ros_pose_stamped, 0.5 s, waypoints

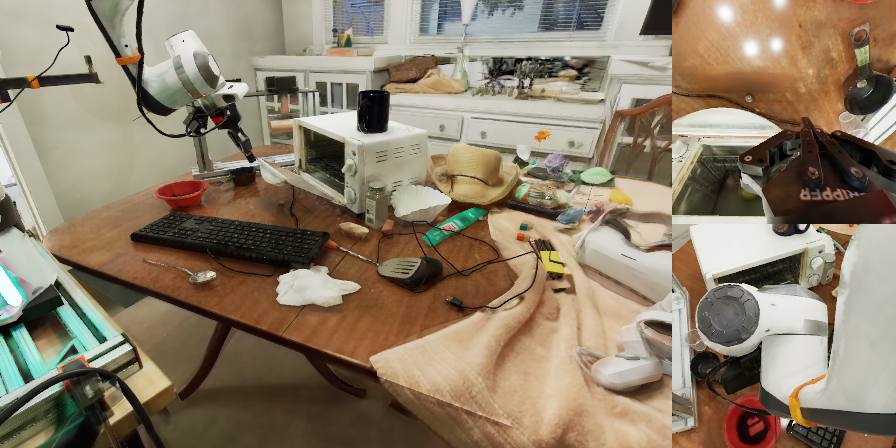R 604 208 117, 37 -11 -92, 31 95 1, 0. Camera 11 -654 417, 66 60 -46, 66 -75 -3
pose: {position: {x: 0.6041, y: 0.2075, z: 0.1167}, orientation: {x: 0.154, y: 0.969, z: -0.026, w: 0.193}}
gripper: {position: 0.0003}

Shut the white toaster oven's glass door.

pose: {position: {x: 0.6894, y: 0.1789, z: 0.1759}, orientation: {x: 0.158, y: 0.967, z: -0.032, w: 0.197}}
gripper: {position: 0.0000}
